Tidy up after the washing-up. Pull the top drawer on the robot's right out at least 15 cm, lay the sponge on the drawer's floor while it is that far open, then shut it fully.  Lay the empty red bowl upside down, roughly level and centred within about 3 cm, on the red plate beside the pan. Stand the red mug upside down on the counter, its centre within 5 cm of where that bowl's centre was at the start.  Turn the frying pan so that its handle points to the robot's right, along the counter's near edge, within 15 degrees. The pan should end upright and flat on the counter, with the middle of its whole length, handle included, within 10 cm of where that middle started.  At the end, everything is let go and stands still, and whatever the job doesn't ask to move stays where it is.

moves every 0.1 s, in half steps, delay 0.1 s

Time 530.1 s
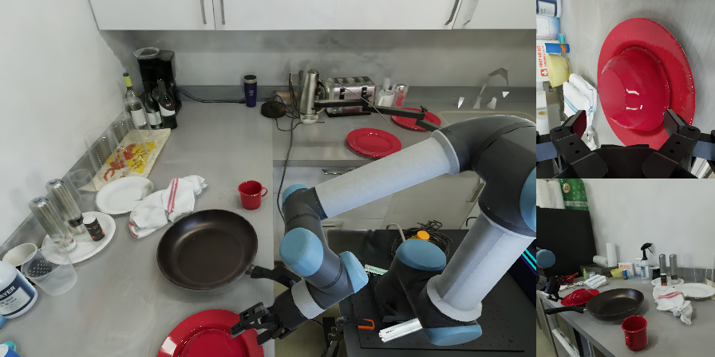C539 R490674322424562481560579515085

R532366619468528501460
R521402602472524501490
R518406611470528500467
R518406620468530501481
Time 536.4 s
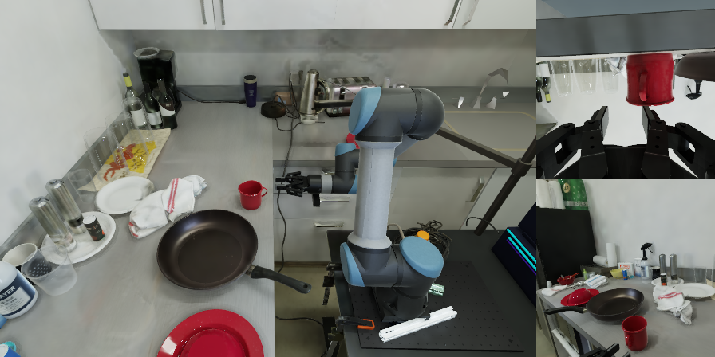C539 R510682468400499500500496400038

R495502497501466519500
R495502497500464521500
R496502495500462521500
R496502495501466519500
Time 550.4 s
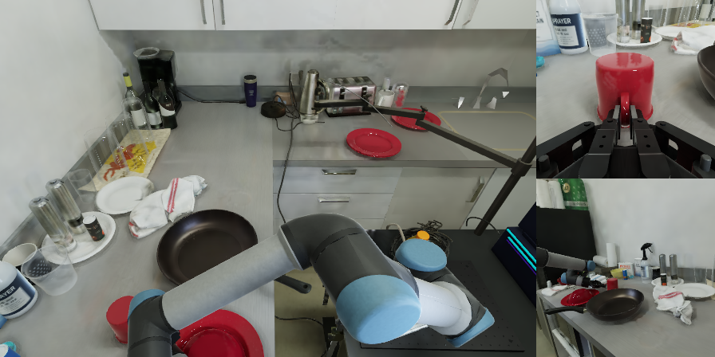C539 R424689329429536561565500576009

R503508499500500500527
R503506499500500500517
R502504501
hold
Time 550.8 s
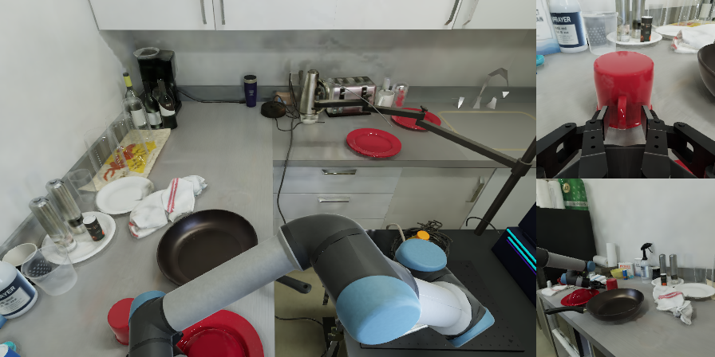C539 R424690329429536561565500576036

hold
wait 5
R513482489
R526466476
R547428459
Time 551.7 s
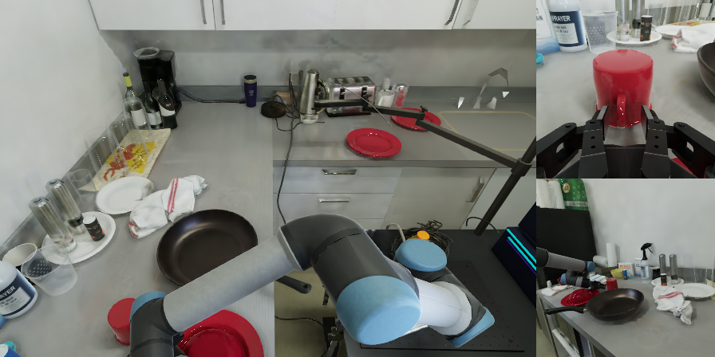C539 R425690329429536561565500576036

R563394445
R571390465499498488522
R574396489498496478522
R574410514497496467522
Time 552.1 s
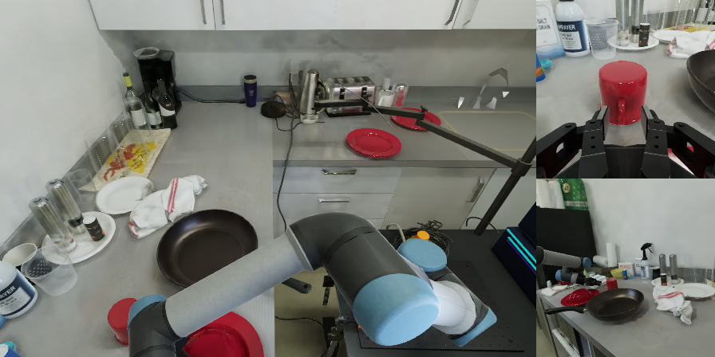C539 R432679324430538561565498576036

R574420532496494460522
R573426541496494457508
R572430547497494455500
R556446536498496465500
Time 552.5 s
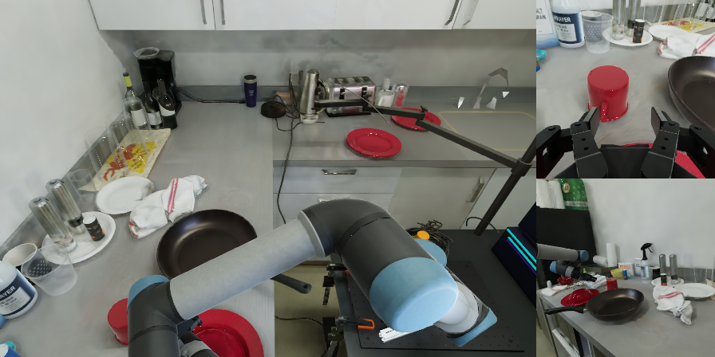C539 R440671327435548559562489577058

R540462528499496477500
R523476517499498486500
R511484508498498495500
R504490505
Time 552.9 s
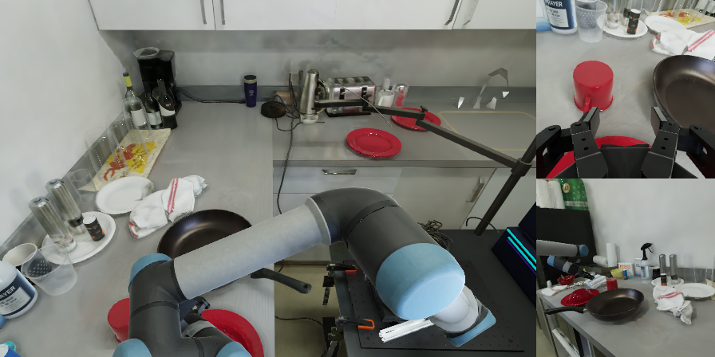C539 R445667331440556558559482578057

R504492502
R502494501
hold
hold
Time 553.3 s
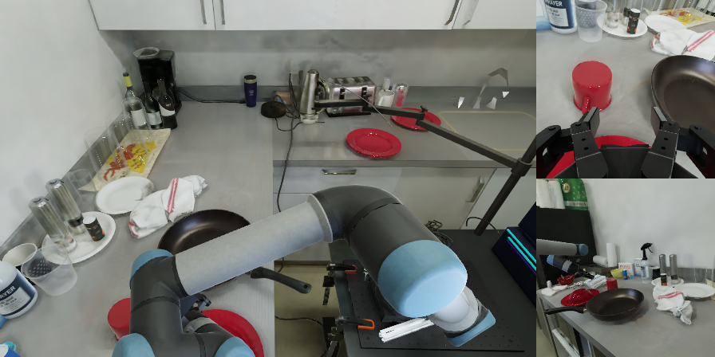C539 R446665331440556557559482579057

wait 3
R502508510500500496500
R513520541498500483500
R533538583493498462500
R565554629484498440500
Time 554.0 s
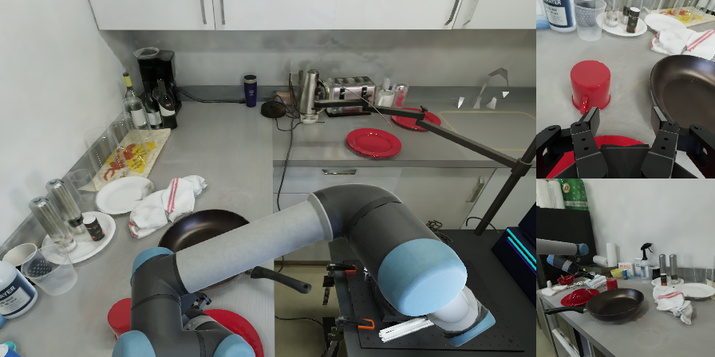C539 R447667333442559557558481579057

R604566663472498420500
R649570680459498406500
R690564675443500398500
R660544630452502420500
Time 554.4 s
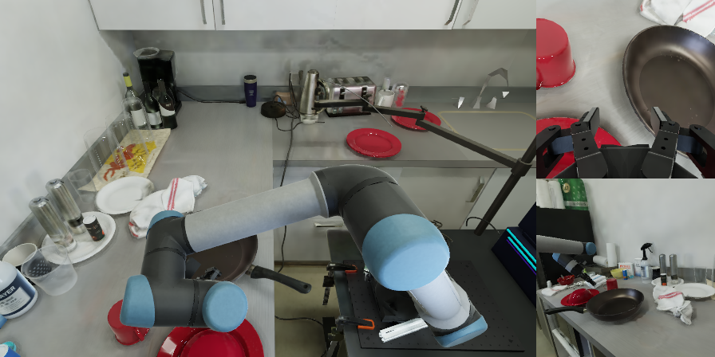C539 R459675354466581548549472582057

R679528606439506423500
R688506577431510430500
R695488555422514434500
R686470533418518441500
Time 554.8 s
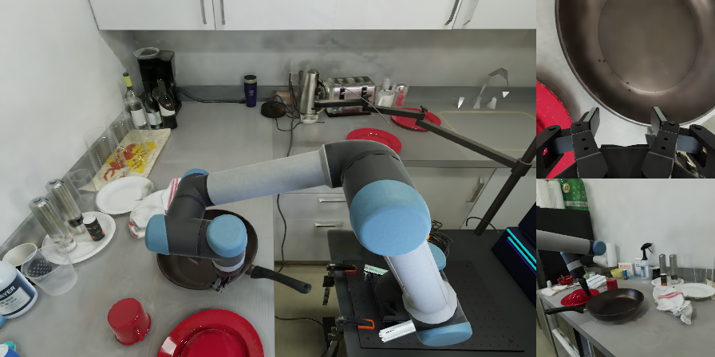C539 R481678367497597525543478588057

R658460513423518453500
R617460501440516468500
R574470496458512480500
R543480496476508490500
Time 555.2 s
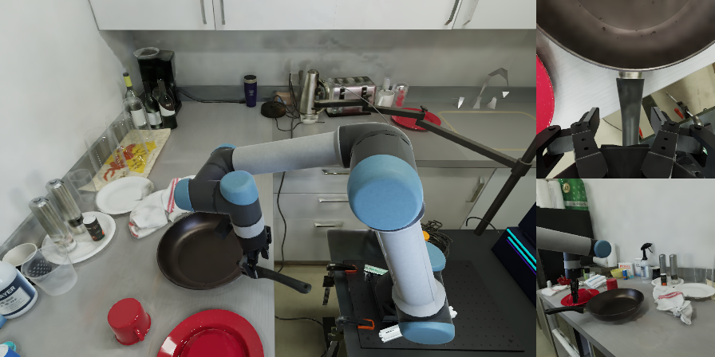C539 R499674369516599496547496588057

R522490498488504493500
R510494498495502497500
R505498498
hold
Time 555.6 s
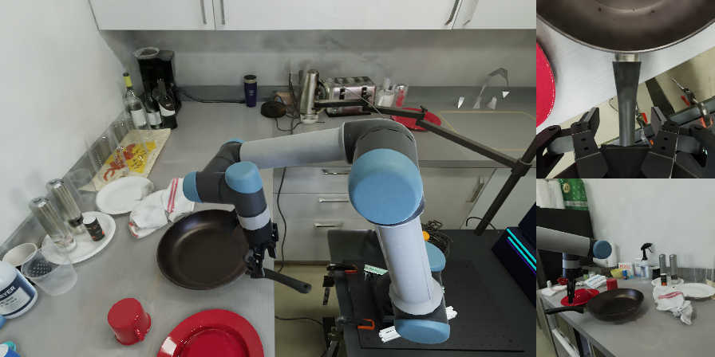C539 R502673368518598490548500588057

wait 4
R505524498
R519570494
R527592492500502500500
R524582492
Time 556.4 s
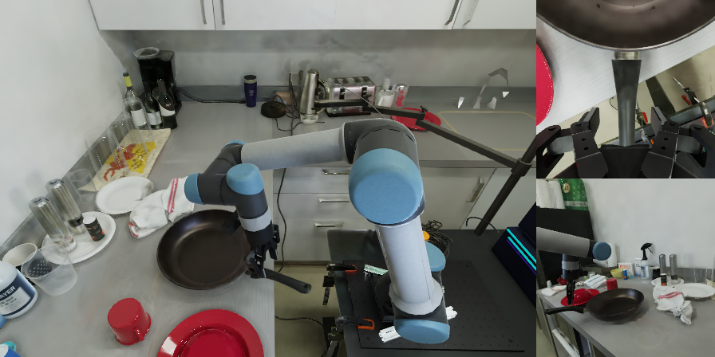C539 R504677368518598490548500588057

R519562494
R511538497
R505522498
R501512498
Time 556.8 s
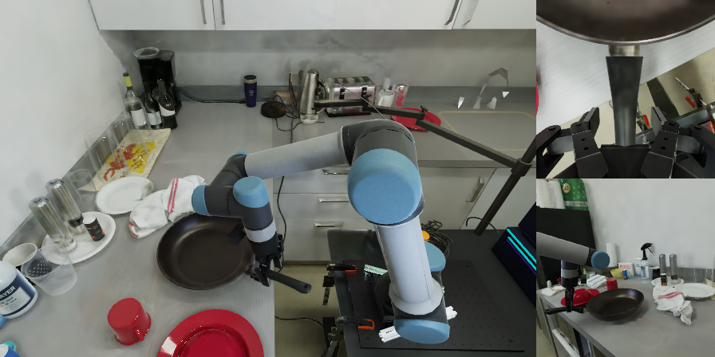C539 R506684367518598490549500587057

R500508500
R500506500
hold
hold
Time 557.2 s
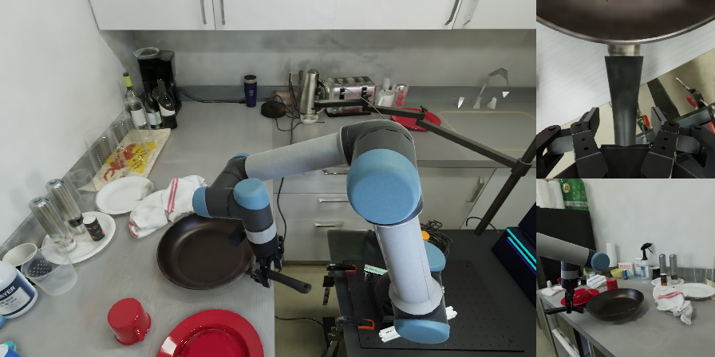C539 R506685367518598490549500587057

hold
hold
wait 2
R500498500500500500460
R500498500500500500460
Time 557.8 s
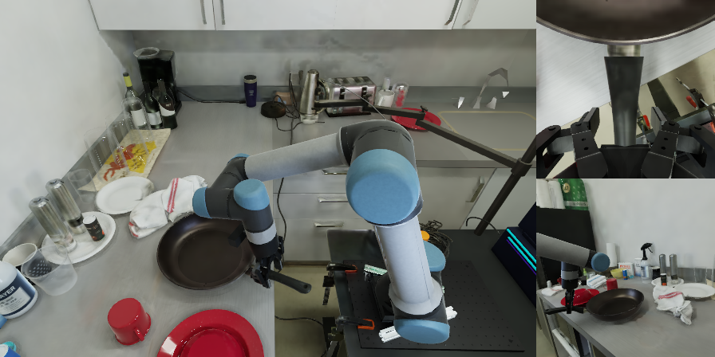C539 R506685367518598490549500587057

R500498500500500500460
hold
R498498499500500500460
R497498501500500500470
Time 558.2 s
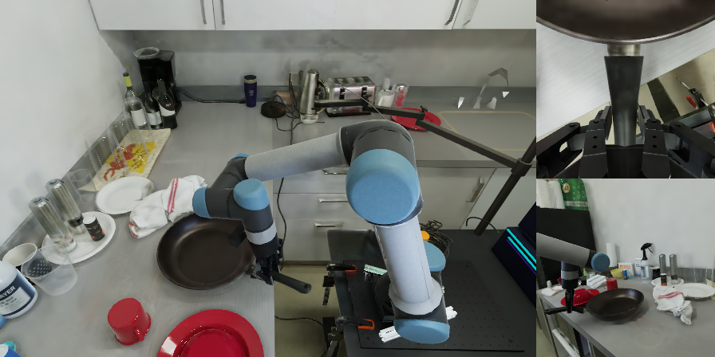C539 R506685367518598490549500587026

R497498501500500500474
R497500501500500500474
R500500500500500500474
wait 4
R506500510500494500490
R515500519500488500490
R515500519500488500490
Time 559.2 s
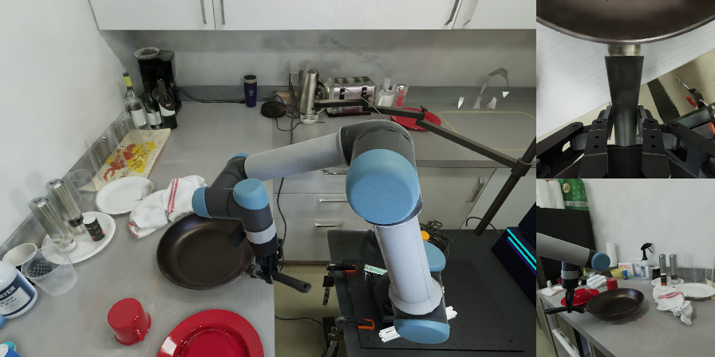C539 R506685367518598490549500587026

R518500525500484500490
R520500531500480500490
R523500537500478500490
R526498541502474501490
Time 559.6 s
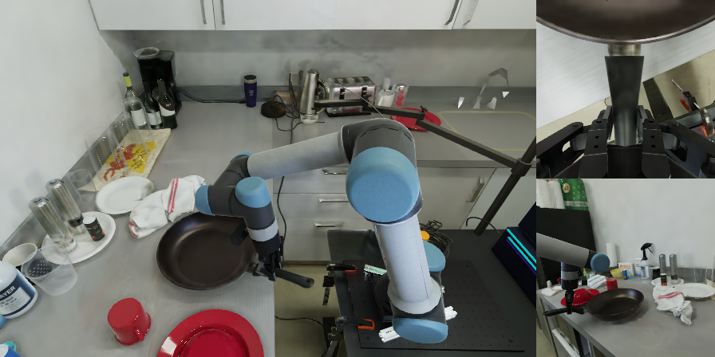C539 R508685371519598491542500591026

R525498543502474501490
R524498544502474501490
R523500546500474500490
R523500546500474500490
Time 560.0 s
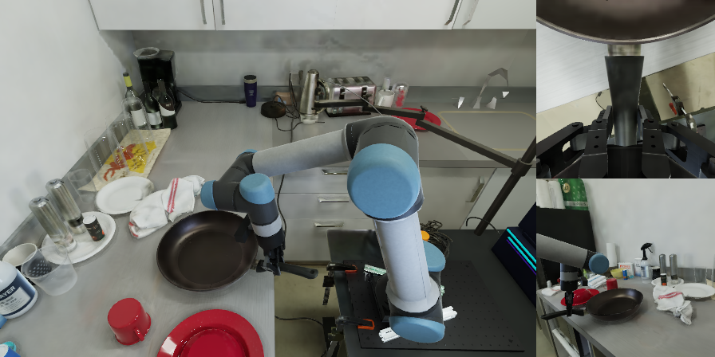C539 R511685376520598493532500595026

R522500548500472500490
R520498547500474500490
R518498548502474501490
R518498548502474501490
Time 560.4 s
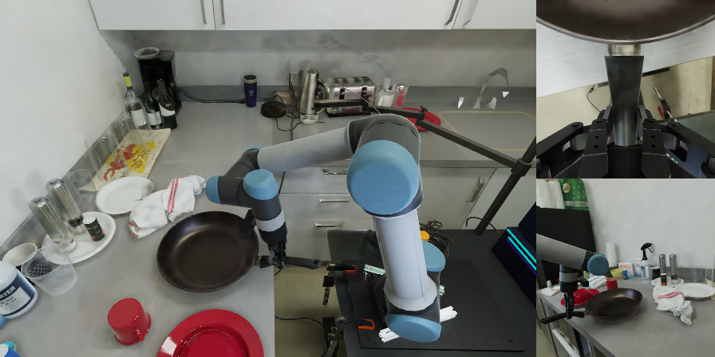C539 R513685381521598495521500598026

R515500549501472503490
R515500549500472500490
R513498548500474500490
R511498549500474500490
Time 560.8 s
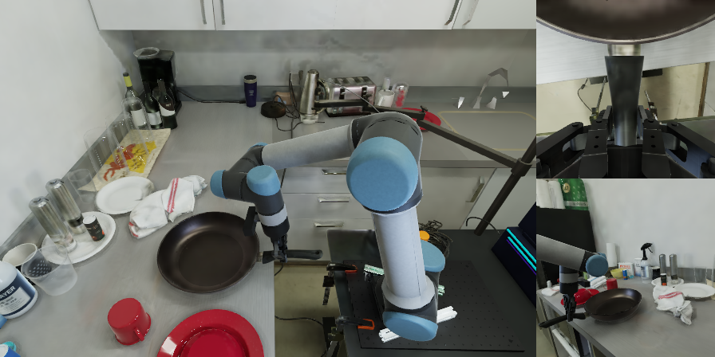C539 R515685387521598497510500599026

R511498549500474500490
R508498549502472501490
R507498551502472501490
R506498548502474501490
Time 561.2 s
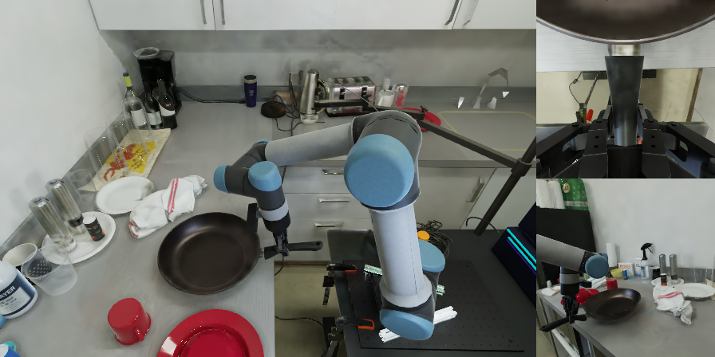C539 R516685392521598499501501600026

R503498549502474501490
R501498550502474501490
R498498551502472501490
R497500553502472501490
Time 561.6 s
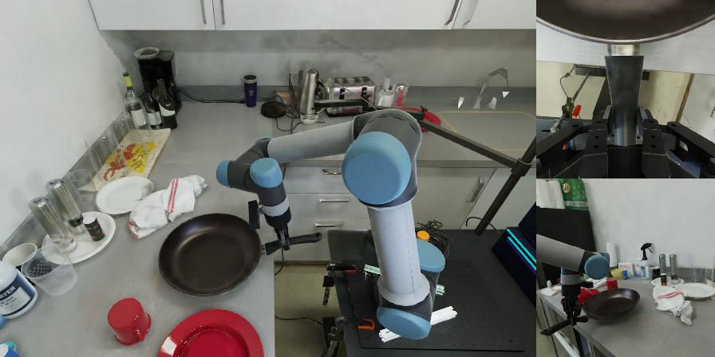C539 R516685398521598502488500599026

R497500548500474500490
R495500547500474500490
R493500548500474500490
R490500549500472500490
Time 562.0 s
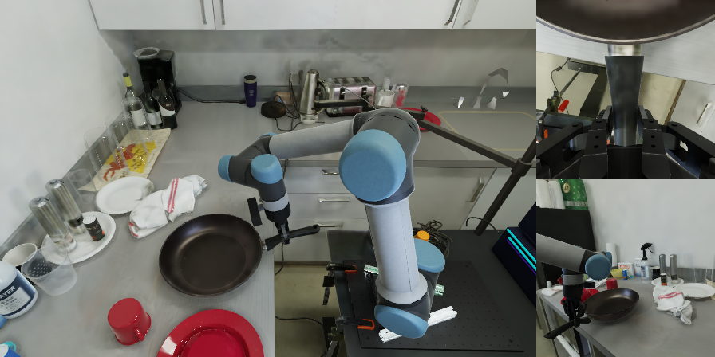C539 R516685403521598504479500598026

R489500551500472500490
R489500546500474500490
R487500545500474500490
R486500544500474500490
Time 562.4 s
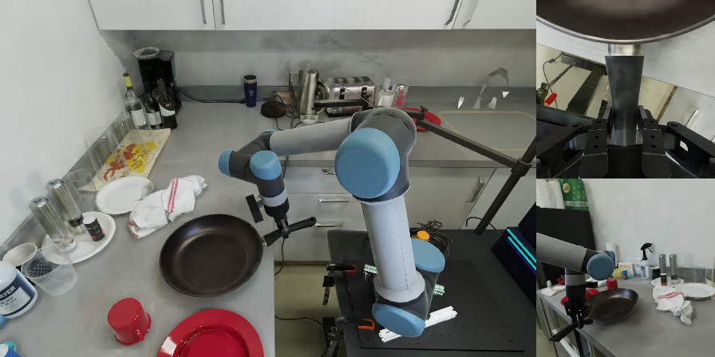C539 R515685409520598506467501594026

R485500546502472501490
R482500547502472501490
R484500543502474501490
R481500544500474500490
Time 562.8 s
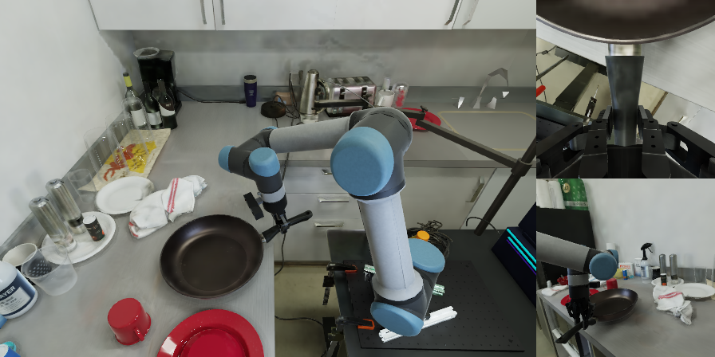C539 R513685414519598508457500591026

R479500543500472500490
R477500544500472500490
R474500545500470500490
R477500540500474500490
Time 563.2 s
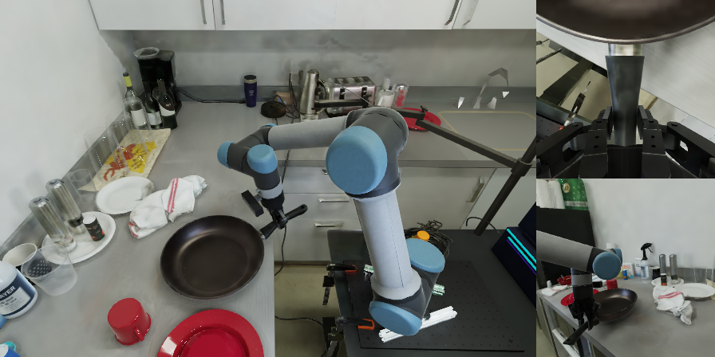C539 R511685419518598510448501585026

R475500539500474500490
R473500538500474500490
R471500539502472501490
R470500540502472501490
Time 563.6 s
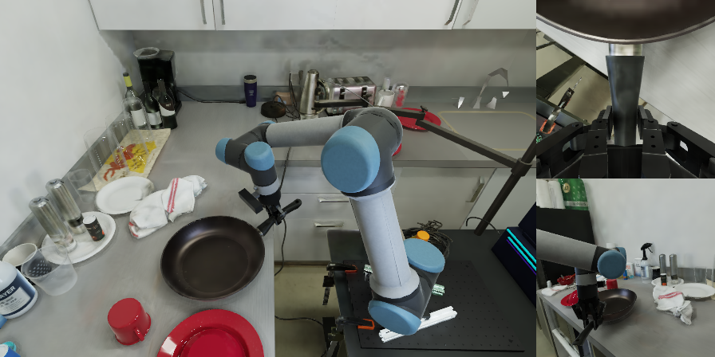C539 R507685424516598512437501578026

R471500537502474501490
R470500536501474498490
R468500535501474498490
R466500534501472498490
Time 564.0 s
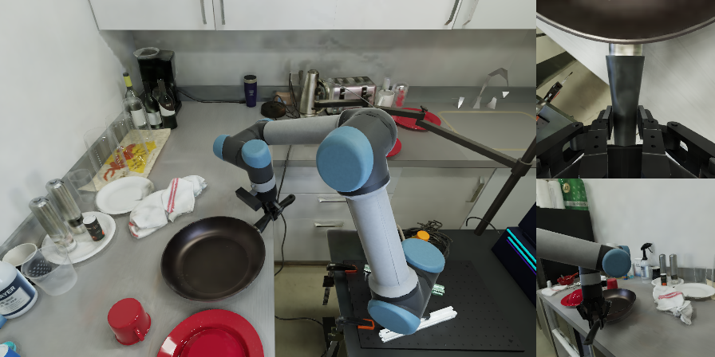C539 R503685428515598514429500571026

R464500533500472500490
R468500531500474500490
R466500530500474500490
R463500528500474500490
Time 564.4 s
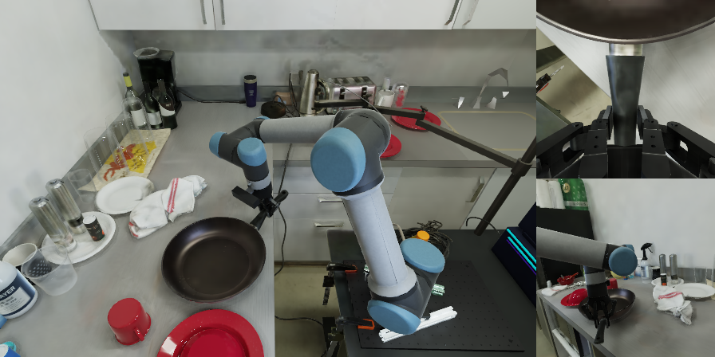C539 R500685431513598516423500563026

R461500527500472500490
R458500528500472500490
R463500523500474500490
R461500522500474500490
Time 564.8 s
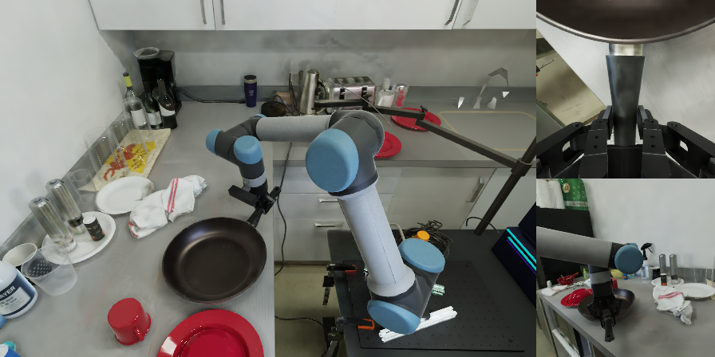C539 R495685435511598517415500553026

R458500519500474500490
R457500518500472500490
R455500517500472500490
R458500516500474500490
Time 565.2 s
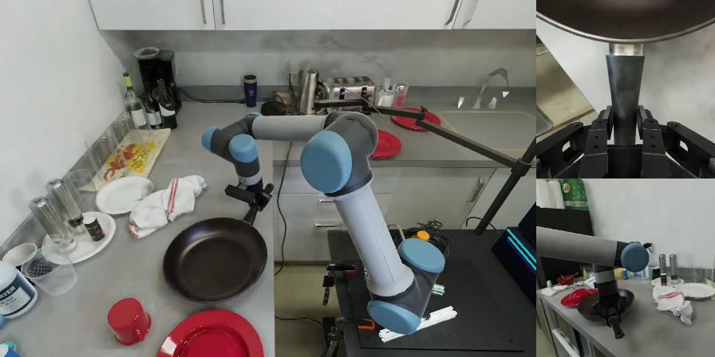C539 R490685438509598518410500544026

R459500513500474500490
R460500511500476500490
R462500507500478500490
R465500506500480500490
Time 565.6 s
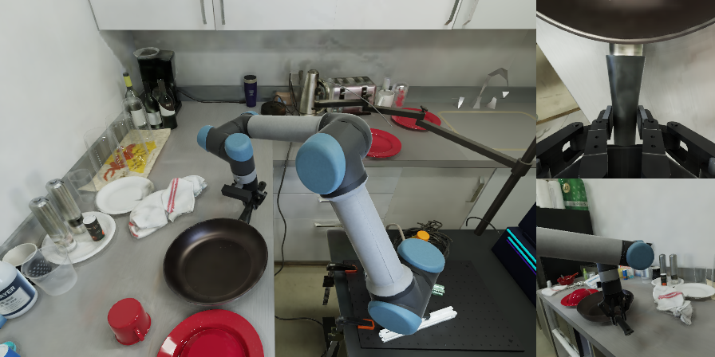C539 R485685439507598519406500535026

R468500506500482500490
R470500505500482500490
R473500504500484500490
R476500503500486500490
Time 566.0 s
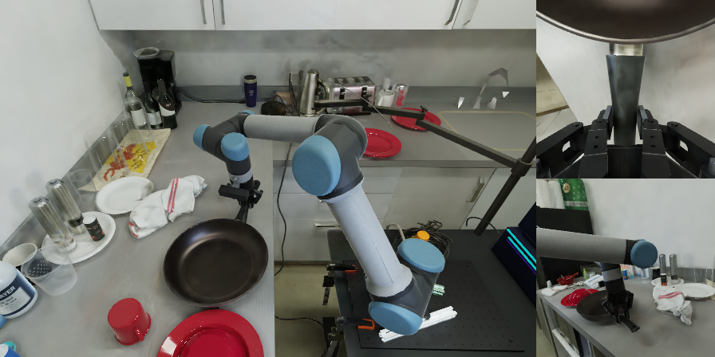C539 R482685440506598520404500528026

R480500503500488500490
R481500501501490498490
R484500501501490498490
R484500501500492500490
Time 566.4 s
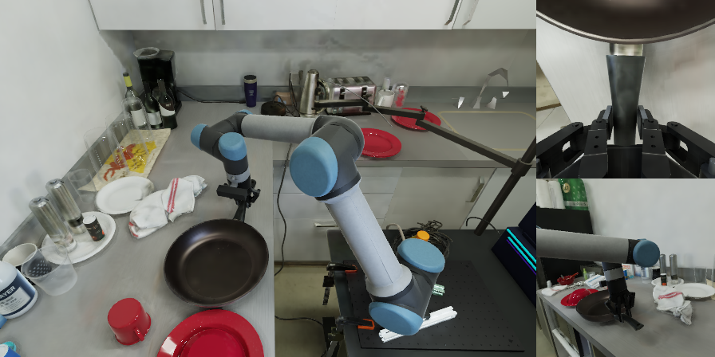C539 R480685441505598520403500524026

R485500499500492500490
R487500500500492500490
R487500500500492500490
R487500500500492500490
